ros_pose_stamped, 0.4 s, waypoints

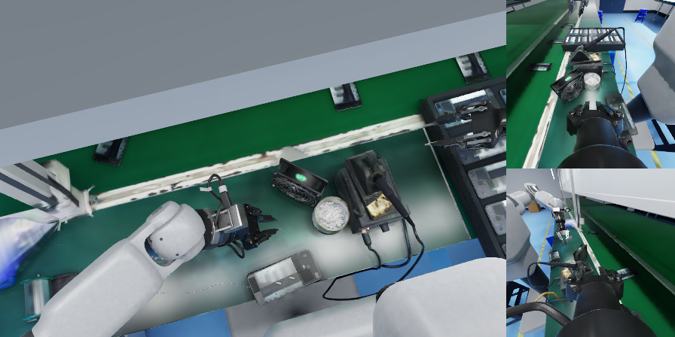R 361 -298 242, 24 77 -59, 95 -30 0, 40. L 282 45 106, 1 -64 -76, -100 0 -1, 19. Camera 135 136 1042, 29 -8 -95, -26 -97 0
right_pose: {position: {x: 0.3606, y: -0.2981, z: 0.2424}, orientation: {x: -0.719, y: -0.527, z: -0.366, w: 0.268}}
right_gripper: {position: 0.0400}
left_pose: {position: {x: 0.2824, y: 0.0448, z: 0.1057}, orientation: {x: 0.663, y: -0.665, z: 0.245, w: 0.240}}
left_gripper: {position: 0.0187}

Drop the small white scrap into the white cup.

right_pose: {position: {x: 0.3606, y: -0.2980, z: 0.2421}, orientation: {x: -0.719, y: -0.527, z: -0.365, w: 0.267}}
right_gripper: {position: 0.0402}
left_pose: {position: {x: 0.2955, y: 0.1411, z: 0.1095}, orientation: {x: 0.636, y: -0.706, z: 0.210, w: 0.228}}
left_gripper: {position: 0.0190}
